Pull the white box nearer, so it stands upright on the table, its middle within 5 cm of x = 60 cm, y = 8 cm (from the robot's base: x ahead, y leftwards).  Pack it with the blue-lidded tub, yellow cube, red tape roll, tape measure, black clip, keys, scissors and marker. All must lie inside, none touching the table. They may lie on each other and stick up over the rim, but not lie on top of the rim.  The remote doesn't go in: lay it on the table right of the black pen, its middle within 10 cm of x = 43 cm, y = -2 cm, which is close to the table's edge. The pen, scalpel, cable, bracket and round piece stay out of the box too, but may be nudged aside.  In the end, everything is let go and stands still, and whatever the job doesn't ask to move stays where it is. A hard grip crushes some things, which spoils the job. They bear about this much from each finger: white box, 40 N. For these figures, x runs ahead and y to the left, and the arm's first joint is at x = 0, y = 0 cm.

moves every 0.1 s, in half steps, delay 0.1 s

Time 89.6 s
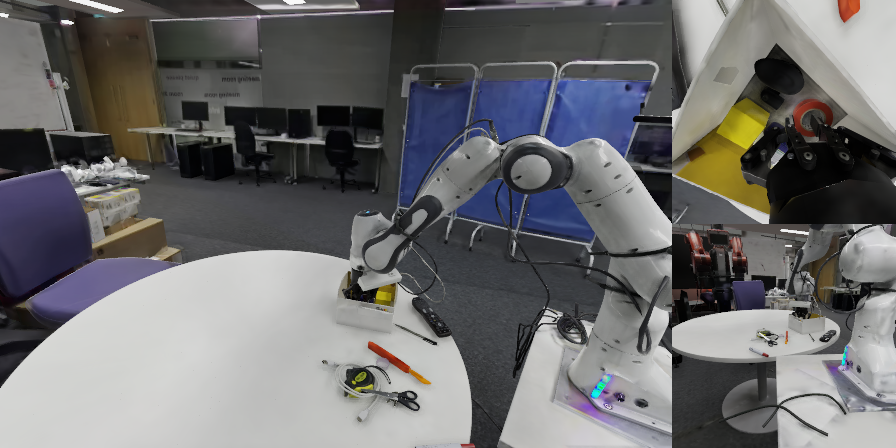C523 R526673472499600500411499455034e609536423

R513324493
R522360491
R537390466499492493500
R548424443500482492500
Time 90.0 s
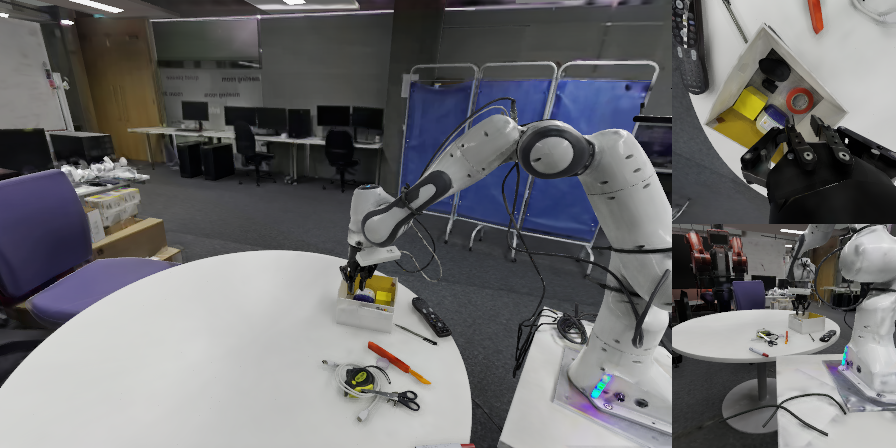C523 R524651472496600500411497455034e615528420

R559460416500474492500
R562480399502470490500
R565492394503464492532
R565500397503462494532
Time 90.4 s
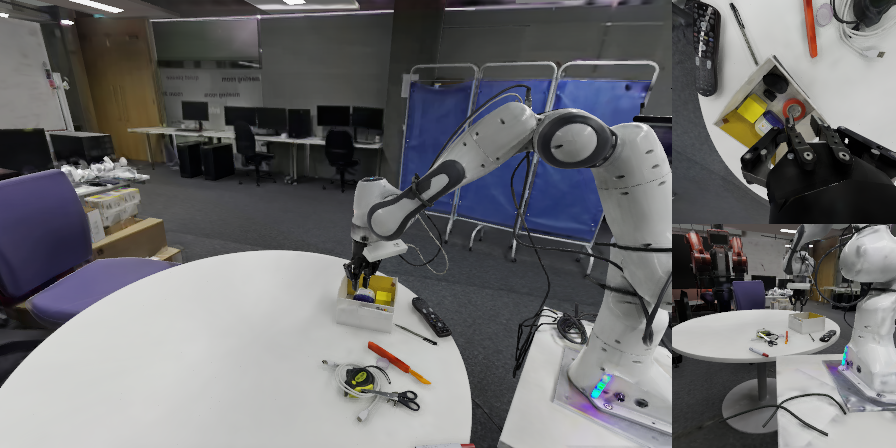C523 R526648462498600498417498445035e619523416

R564504401504460496530
R562508405504460499520
R561508406504462499510
R559508408506462500500
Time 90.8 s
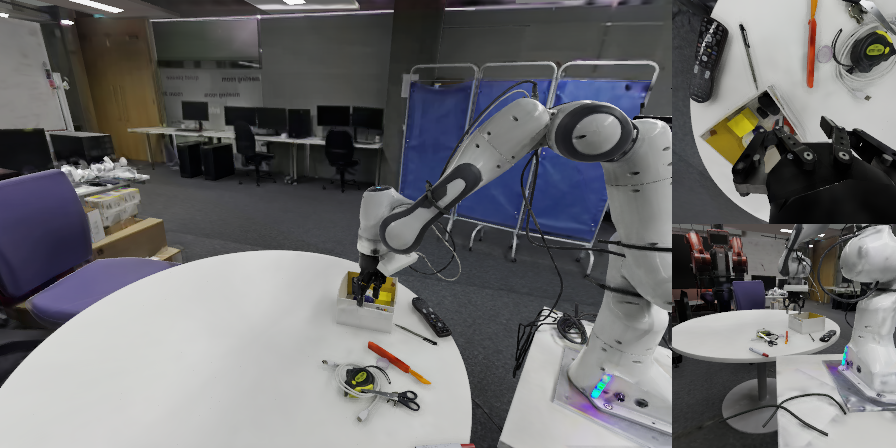C523 R532652445500600498431498428067e622519412

R558508409506462500500
R558508409506462500500
R559508411504462499500
R558508412506460497500
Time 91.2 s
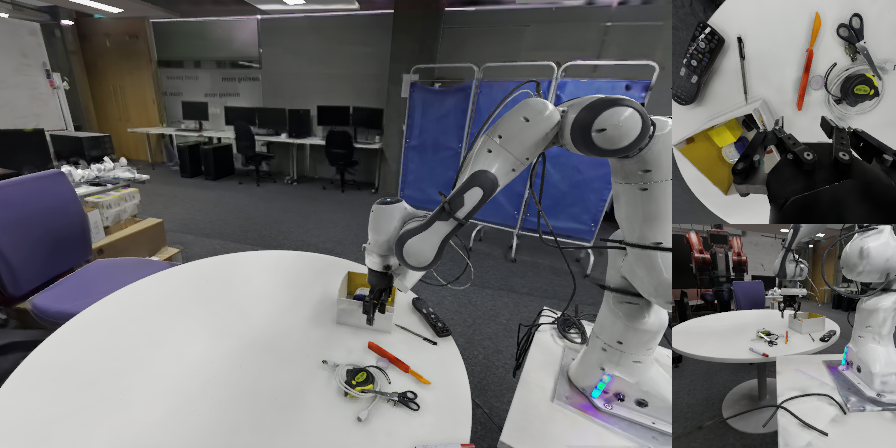C523 R536655431500600497446498416066e624517408

R556506413506460500500
R553508413506462500500
R553508413506462500500
R555508415506462500500
